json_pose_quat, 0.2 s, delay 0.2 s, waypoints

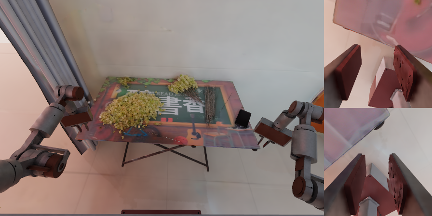R 516 -573 107, 0 0 -100, -65 -76 0, 22. L 609 474 107, 0 0 -100, 32 -95 0, 33. Base. Camera 61 0 884, 68 0 -73, 0 -100 0
{"right": {"position": [0.516, -0.573, 0.107], "rotation": [0.000, -0.939, 0.344, 0.001], "gripper": 0.022}, "left": {"position": [0.609, 0.474, 0.107], "rotation": [0.000, -0.987, -0.162, 0.002], "gripper": 0.033}, "base": [0.000, 0.000, 0.000]}

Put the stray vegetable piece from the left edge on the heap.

{"right": {"position": [0.515, -0.573, 0.107], "rotation": [0.004, -0.941, 0.337, 0.002], "gripper": 0.021}, "left": {"position": [0.609, 0.473, 0.107], "rotation": [-0.002, -0.987, -0.160, 0.000], "gripper": 0.034}, "base": [0.030, 0.001, 0.005]}
